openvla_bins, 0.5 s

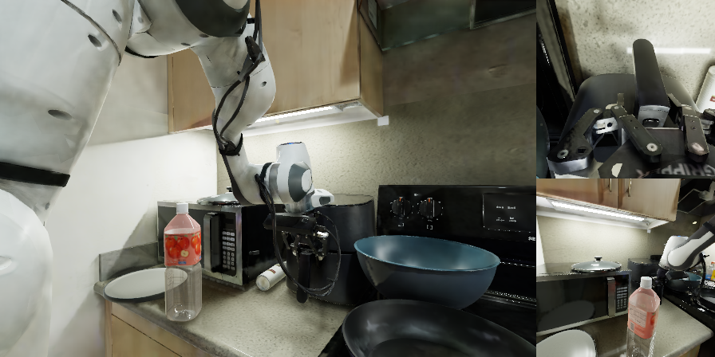R 118 238 742, 18 95 25, -82 1 57, 57. Camera 316, -1 -100 0

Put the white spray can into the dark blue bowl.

128 128 128 128 128 128 165
